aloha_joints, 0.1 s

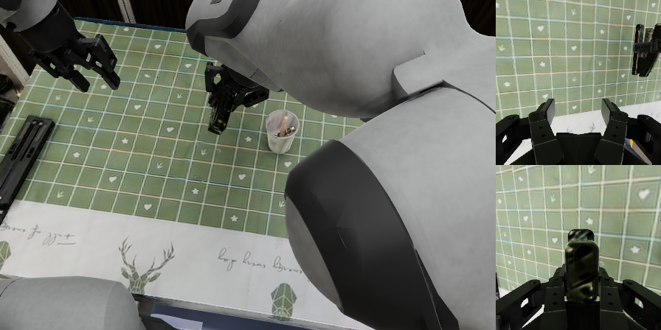R joints 56 23 -23 -117 52 138 -53, 485 149 137, -7 43 -90, 6 -90 -43, 28. L joints 14 -17 7 -142 -16 118 -18, 400 346 253, 0 -30 -95, 5 -95 30, 56. Camera 6 -5 812, 45 10 -89, 20 -98 0
[0.250, -0.295, 0.121, -2.486, -0.282, 2.068, -0.319, 0.66, 0.971, 0.394, -0.397, -2.043, 0.900, 2.410, -0.925, 0.33]

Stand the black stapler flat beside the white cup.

[0.286, -0.276, 0.102, -2.447, -0.142, 2.113, -0.373, 0.66, 1.035, 0.489, -0.431, -1.966, 0.767, 2.443, -0.770, 0.00]
